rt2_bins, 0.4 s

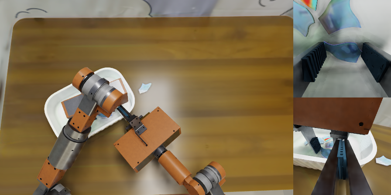R 411 96 75, 74 59 -32, 62 -78 -1, 0. L 423 159 24, 0 1 -100, 38 -93 -1, 52. Camera 254 55 768, 27 -4 -96, -4 -100 3

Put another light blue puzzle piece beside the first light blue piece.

0 128 128 128 128 128 128 255 130 124 138 130 128 127 120
